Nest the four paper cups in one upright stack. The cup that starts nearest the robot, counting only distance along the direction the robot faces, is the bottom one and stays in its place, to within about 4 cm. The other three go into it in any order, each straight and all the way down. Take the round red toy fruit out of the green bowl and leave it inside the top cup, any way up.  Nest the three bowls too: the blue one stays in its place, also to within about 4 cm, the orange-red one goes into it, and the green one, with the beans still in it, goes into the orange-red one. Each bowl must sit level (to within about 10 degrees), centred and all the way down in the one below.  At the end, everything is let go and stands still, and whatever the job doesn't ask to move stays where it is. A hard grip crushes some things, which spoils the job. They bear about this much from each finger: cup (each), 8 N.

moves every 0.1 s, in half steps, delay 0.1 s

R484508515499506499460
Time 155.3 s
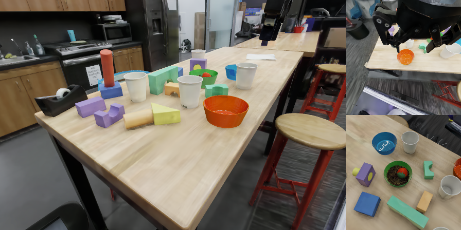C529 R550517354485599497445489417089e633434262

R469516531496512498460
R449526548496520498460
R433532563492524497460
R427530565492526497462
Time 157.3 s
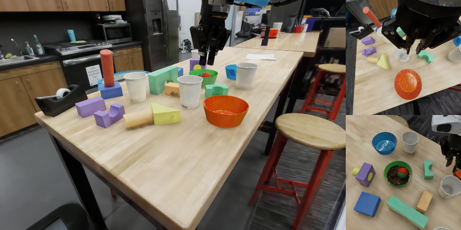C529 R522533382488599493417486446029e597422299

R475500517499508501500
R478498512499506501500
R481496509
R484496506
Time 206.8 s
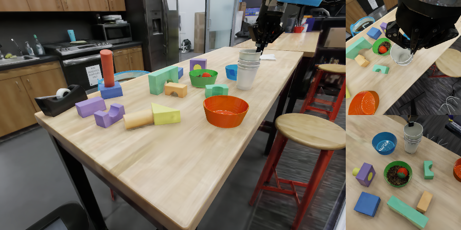C529 R576534416487599496403487482003e600423308

R501516513
R501512513
R501508513
R501508513
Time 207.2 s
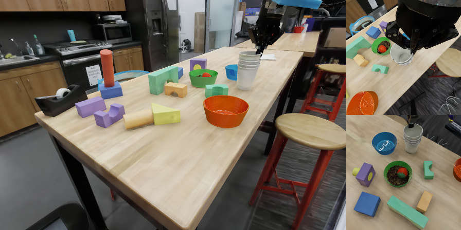C529 R576535416487599496403486482003e600423309

R501508510
R500506508
R500502506
R498500504
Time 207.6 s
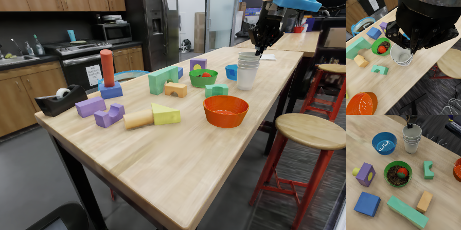C529 R576536417485599497403485481003e600424310

R497498503
R499496501
R499496501
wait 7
R499500499499500499520
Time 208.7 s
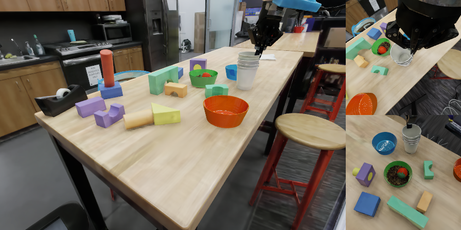C529 R576536418485599497403485481003e599424310

R499500499499500499520
R499500499499500499517
R499500499499500499508
hold
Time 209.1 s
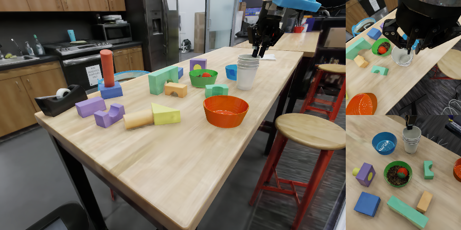C529 R576536418485599497403485481023e599424310

hold
hold
hold
hold
hold
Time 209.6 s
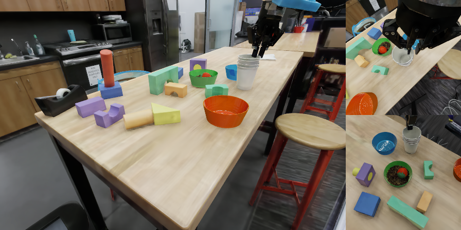C529 R575536417485599497403485481023e599424310

hold
R501476499
R500450500
R471444504501494499536
R443446508503488497536
